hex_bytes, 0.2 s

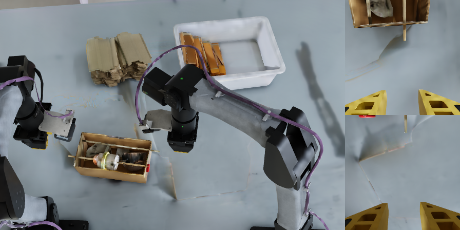R 26 905 479, 0 100 -1, 14 1 99, 27. L -321 899 485, 11 99 -1, -14 0 -99, 27. Camera 1053, 0 85 52, 100 0 0

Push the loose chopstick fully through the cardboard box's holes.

7FC803801800800800B2C8048048057F980C7F9B2D
